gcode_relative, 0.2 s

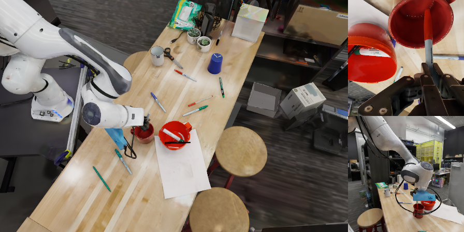R 466 -196 136, 42 32 -85, -56 82 4, 10. Camera 548 -640 1023, 4 45 -89, 100 -8 1

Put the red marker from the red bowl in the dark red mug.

G91 G1 X-1.9 Y-1.5 Z-8.6 A0.1 B0.3 C0.0 S0.0
